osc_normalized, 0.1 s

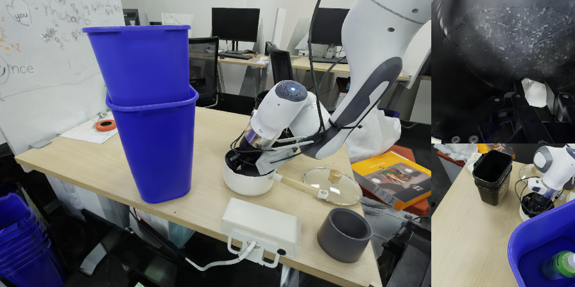R 652 85 19, 43 -2 -90, 6 100 0, 30. Camera 260 508 465, 66 -54 -53, -62 -78 2

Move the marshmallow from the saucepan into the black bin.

[-0.031, 0.004, 0.070, 0.000, 0.000, 0.000, 0.34]
